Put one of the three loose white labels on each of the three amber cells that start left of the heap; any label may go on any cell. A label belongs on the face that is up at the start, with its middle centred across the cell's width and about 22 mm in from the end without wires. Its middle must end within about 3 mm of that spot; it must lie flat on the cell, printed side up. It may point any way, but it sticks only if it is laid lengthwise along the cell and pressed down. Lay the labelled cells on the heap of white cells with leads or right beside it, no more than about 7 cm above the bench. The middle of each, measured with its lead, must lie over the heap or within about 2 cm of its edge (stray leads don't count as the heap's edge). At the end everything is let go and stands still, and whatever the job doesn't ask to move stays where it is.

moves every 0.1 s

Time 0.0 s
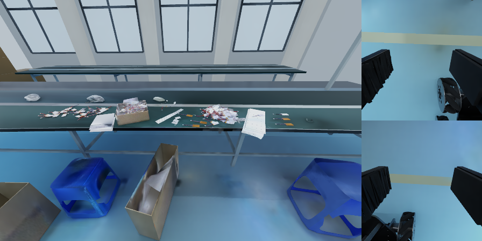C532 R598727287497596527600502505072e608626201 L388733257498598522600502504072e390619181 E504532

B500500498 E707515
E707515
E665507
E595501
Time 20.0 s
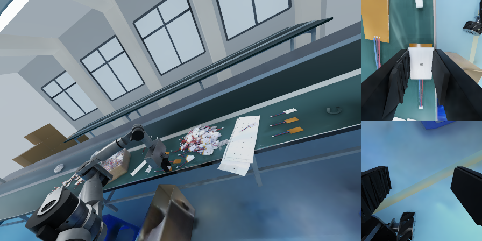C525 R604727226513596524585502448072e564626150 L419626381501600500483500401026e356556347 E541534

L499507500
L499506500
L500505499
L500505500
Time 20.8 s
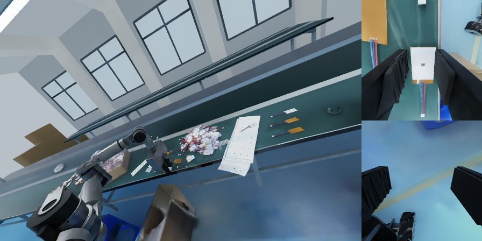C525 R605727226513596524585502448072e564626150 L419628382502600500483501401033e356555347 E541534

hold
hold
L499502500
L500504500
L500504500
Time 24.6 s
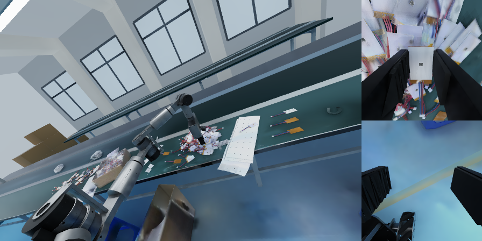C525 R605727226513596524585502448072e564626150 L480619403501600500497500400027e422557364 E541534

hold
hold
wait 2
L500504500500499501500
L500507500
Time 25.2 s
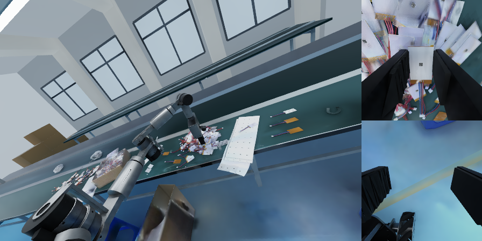C525 R605727226513596524585502448072e564626150 L480620403501600500498500400027e422557364 E541534

L500508499
L499508499
L499505500
L500504500
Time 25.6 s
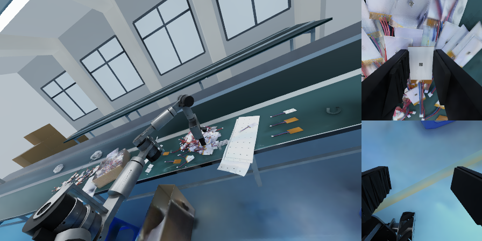C525 R605727226513596524585502448072e564626150 L480622403500600500498500400027e423558364 E541534

L500505500
L499505500
L499503500500500500508
L500501500500500500508
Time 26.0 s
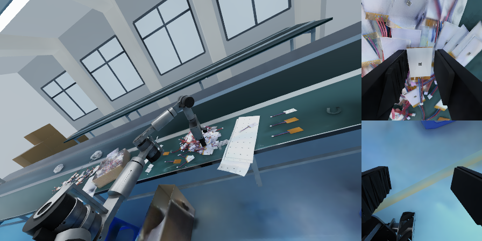C525 R605727226513596524585502448072e564626150 L481622402501600500498500400033e422559364 E541534

hold
L499500500
L499494500500499501506
L500489501500499501506
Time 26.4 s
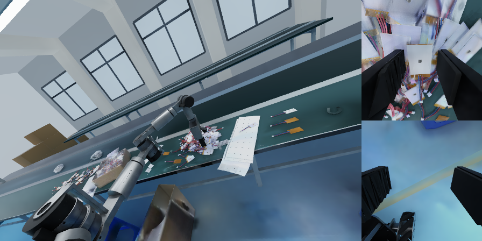C525 R605727226513596524585502448072e564626150 L480621403500600500499500400039e423558364 E541534

L501491501
L501496500
hold
hold
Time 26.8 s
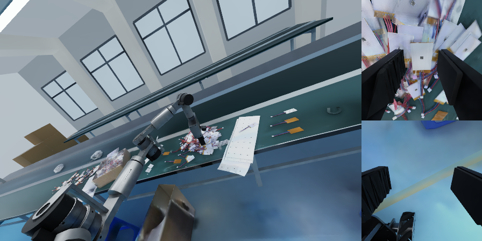C525 R605727226513596524585502448072e564626150 L480619403500600500499500400040e423557364 E541534

hold
L496501502500501500500e496501501
L485500507500502500500e487500503
L470499513500504499500e475500505
L456499518501506499500e463500505
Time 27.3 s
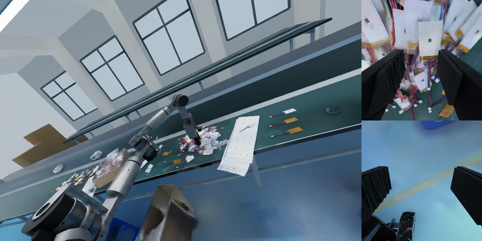C525 R605727226513596524585502448072e564626150 L471619407500600501494501400040e415557365 E541534

L442500521501507500500e453500504
L431500520501508501500e446499500
L422500517501509501500e439499496
L416501511500510500500e434500490
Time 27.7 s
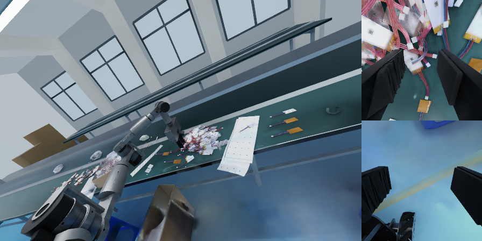C525 R605727226513596524585502448072e564626150 L442619414500600502479502402040e392556364 E541534

L412502504500510500500e432501483
L412503496500510501500e432502477
L414505488500510501500e436502471
L420506481499510500500e440503466
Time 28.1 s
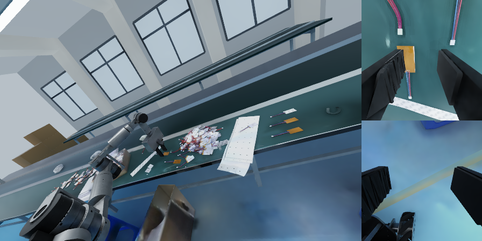C525 R605727226513596524585502448072e564626150 L406620410499600502463502407040e366557353 E541534

L427506476499509500500e447503463
L435506474499508500500e454503463
L446507473499507500500e463503465
L458506475499506500500e472502470
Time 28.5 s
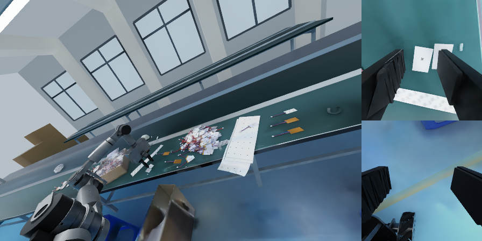C525 R605727226513596524585502448072e564626150 L382622399500600501451501413040e348558339 E541534

L470504481499504500500e481502477
L483503489e490501487
L494502495e496500495
hold
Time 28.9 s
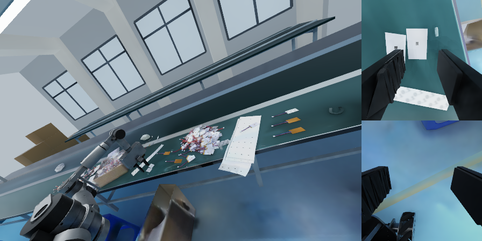C525 R605727226513596524585502448072e564626150 L376623395500600501449501414040e344558333 E541534

hold
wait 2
L502505501499501500495
L504509501499501500495
L504510500
